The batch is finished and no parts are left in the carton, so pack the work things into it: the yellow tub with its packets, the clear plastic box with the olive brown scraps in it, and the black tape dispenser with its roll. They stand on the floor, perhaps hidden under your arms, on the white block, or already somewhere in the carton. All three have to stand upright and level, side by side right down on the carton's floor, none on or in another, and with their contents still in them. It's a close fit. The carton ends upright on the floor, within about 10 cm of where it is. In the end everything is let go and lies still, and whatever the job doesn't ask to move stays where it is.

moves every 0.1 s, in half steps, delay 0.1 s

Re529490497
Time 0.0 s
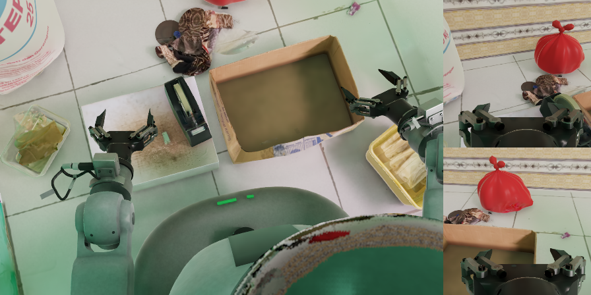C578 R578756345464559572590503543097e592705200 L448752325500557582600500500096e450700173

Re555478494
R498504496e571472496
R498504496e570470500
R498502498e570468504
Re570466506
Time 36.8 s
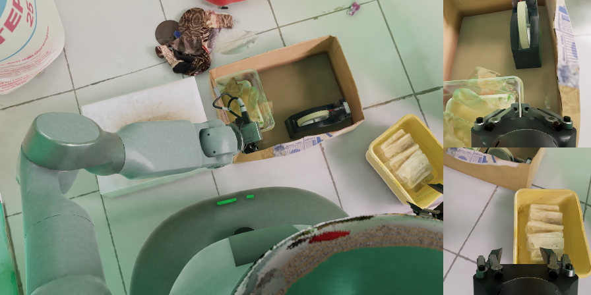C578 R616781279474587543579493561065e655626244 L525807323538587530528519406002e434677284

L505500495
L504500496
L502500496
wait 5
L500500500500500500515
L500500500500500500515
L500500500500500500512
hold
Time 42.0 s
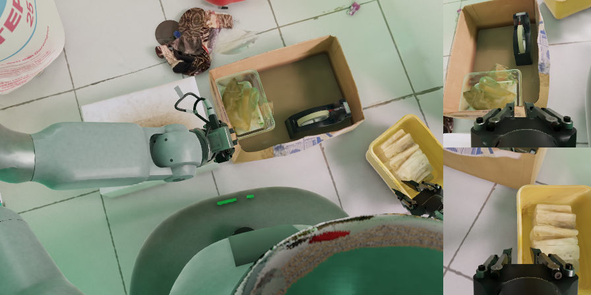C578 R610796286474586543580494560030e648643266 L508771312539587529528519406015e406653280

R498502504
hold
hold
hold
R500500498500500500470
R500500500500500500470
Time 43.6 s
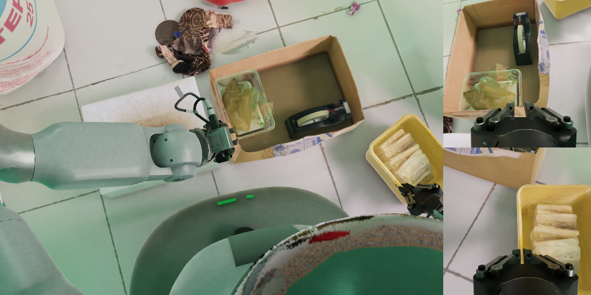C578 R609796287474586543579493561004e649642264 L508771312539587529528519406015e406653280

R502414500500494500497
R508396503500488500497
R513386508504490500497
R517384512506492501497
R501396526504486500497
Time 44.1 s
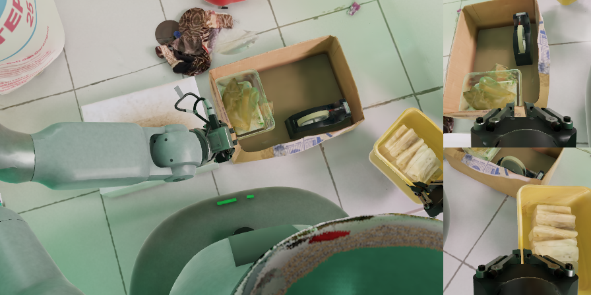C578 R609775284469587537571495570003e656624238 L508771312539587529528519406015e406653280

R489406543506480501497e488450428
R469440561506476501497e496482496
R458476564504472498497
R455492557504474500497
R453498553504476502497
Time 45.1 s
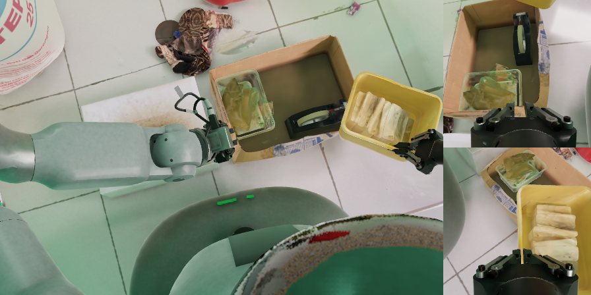C578 R592761304455587522535495593003e655624239 L508771312539587529528519406015e406653280

R451498559504474502497
R449500560502472500497
R451498561504476500497
R449498560504476502497
R449500556502472502497
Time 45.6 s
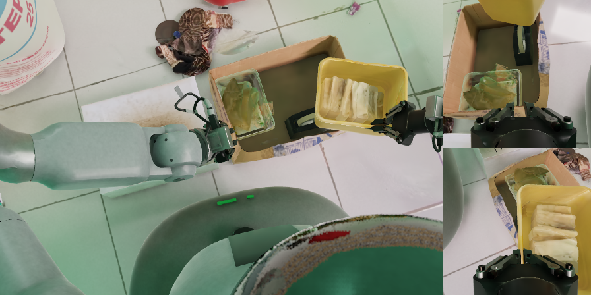C578 R580762316451587511513494599003e653631255 L508771312539587529528519406015e406653280

R451498559502474500497
R451498561504474500497
R449498558504474502497e471534561
R451498555502476502497e471534555
R467496538502486502497
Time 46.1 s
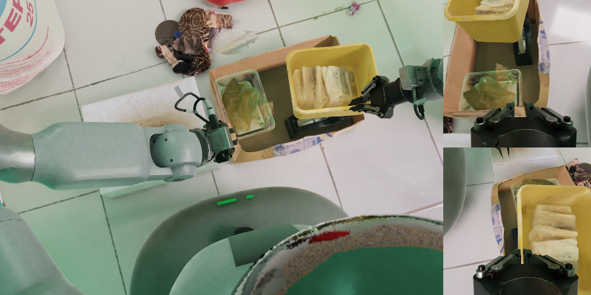C578 R569763328450587499490495599003e647638271 L508771312539587529528519406015e406653280

R474496533504490500497
R477500525502488500497
R472496529502488502497
R476494529502490502497
R483496524502492500497
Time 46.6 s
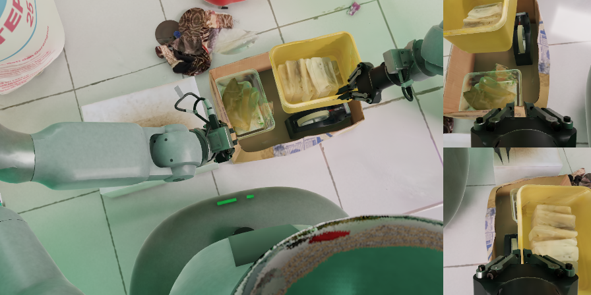C578 R564763334450586494479495598003e642642279 L508771312539587529528519406015e406653280

R486496520502494500497
R484494518502494502497
R484494520502494502497
R486494520502494500497
R488494517502494500497
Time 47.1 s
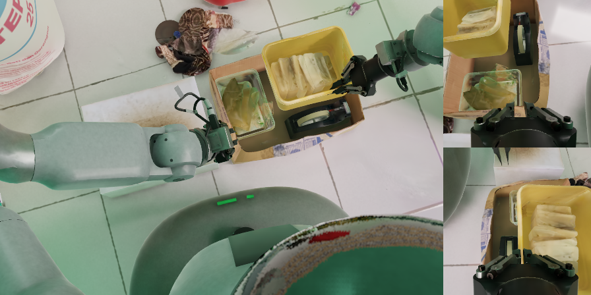C578 R561764337451586491474495596003e640643283 L508771312539587529528519406015e406653280

R491494511
R495494509
R497494508
R495494507
R495496505
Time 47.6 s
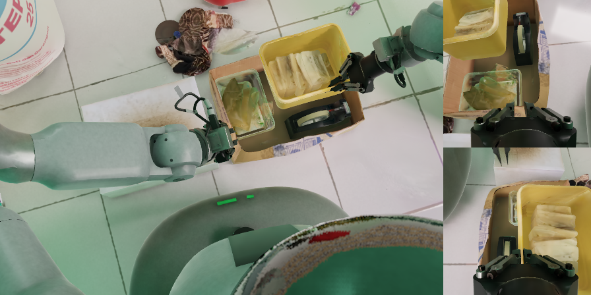C578 R560763338451587491472495596003e638643285 L508771312539587529528519406015e406653280

R498498504
hold
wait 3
R508528503500500502497
R515558506500498504497
R518556500
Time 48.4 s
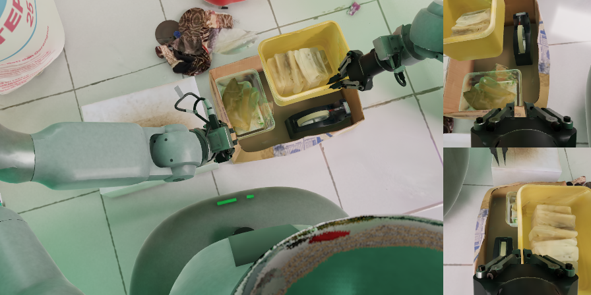C578 R560766340449586491472493596003e637645286 L508771312539587529528519406015e406653280

R510558497
R502566500
R503560492
R505552493
R504548498
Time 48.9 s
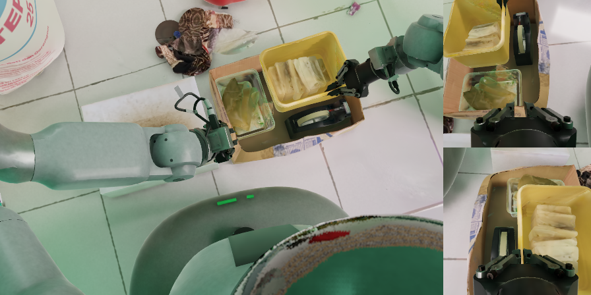C578 R561779340449585491471493596003e632652289 L508771312539587529528519406015e406653280

R505550495
R503542494
R503532494
R503526494
R503524494
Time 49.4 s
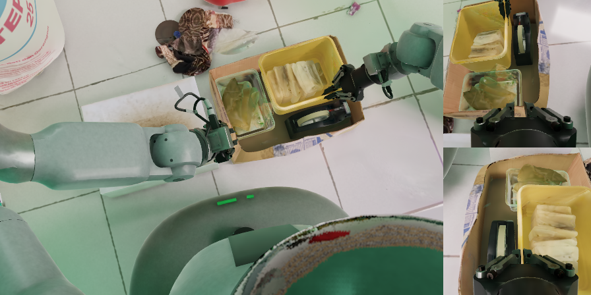C578 R561788341449585491471493596003e628657291 L508771312539587529528519406015e406653280

R503516494
R503514492e497514494
R503516492e497516494
R501518494
R500516498
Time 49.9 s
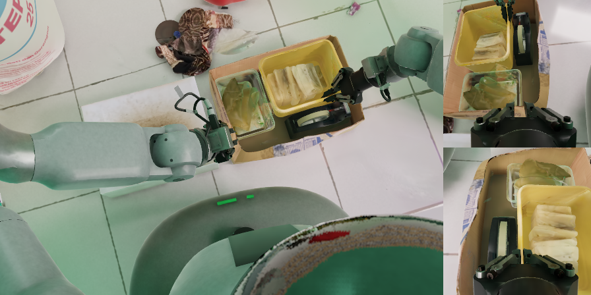C578 R562792340449585491471493596003e627660291 L508771312539587529528519406015e406653280

R500512496
R502506496
R503506494
R503504494
R503504494
R503504494
R503504494
R503504494
R502504496
R502502496
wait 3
R502502498500500500519
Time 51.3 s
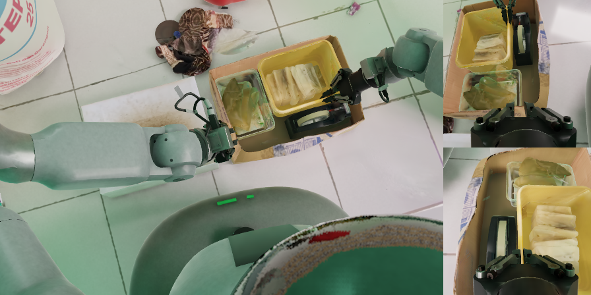C578 R562794340449585491471493596003e626661292 L508771312539587529528519406015e406653280

R502502498500500500519
R500500500500500500515
R500498504
R500498504
R500498504
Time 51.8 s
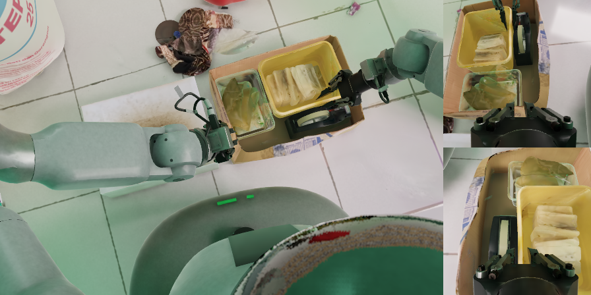C578 R562794340449585490471494596021e626661291 L508771312539587529528519406015e406653280

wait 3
R510474503
R520450502
R528438505
R528438503
R536426506
R543416509
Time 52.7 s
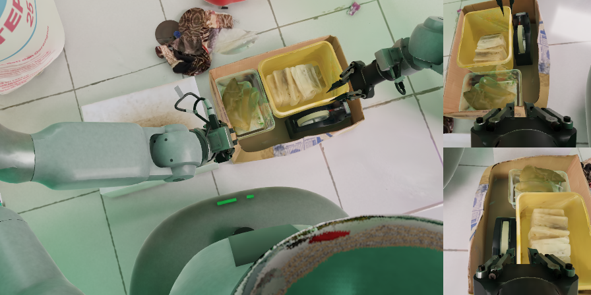C578 R567781340449585490471494595021e633653288 L508771312539587529528519406015e406653280

R551412514
R551414514
R529448507
R510482503
R498500496
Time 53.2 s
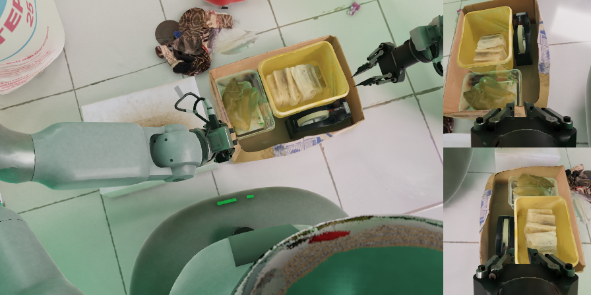C578 R577764343449585491471493596021e640644282 L508771312539587529528519406015e406653280

hold
hold
hold
hold
hold
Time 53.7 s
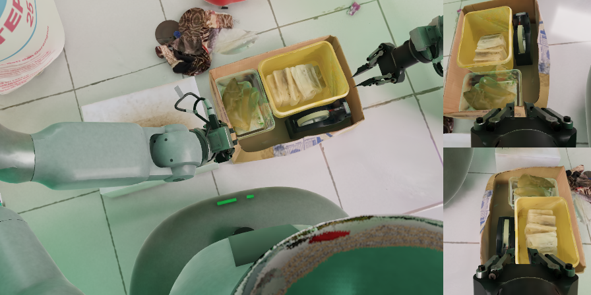C578 R577764343449585491471493596021e640644282 L508771312539587529528519406015e406653280

hold
hold
hold
hold
hold
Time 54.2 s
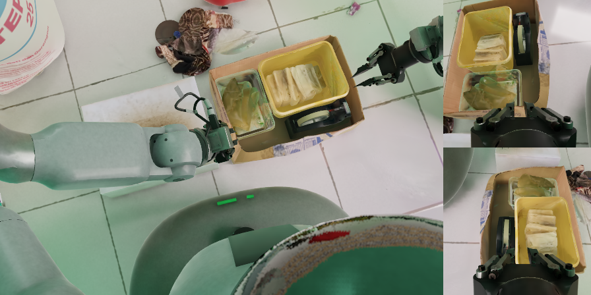C578 R577764343449585491471493596021e640644282 L508771312539587529528519406015e406653280

hold
hold
hold
hold
hold
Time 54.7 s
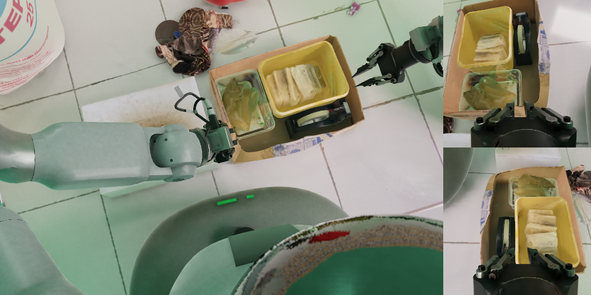C578 R577764343449585491471493596021e640644282 L508771312539587529528519406015e406653280

done
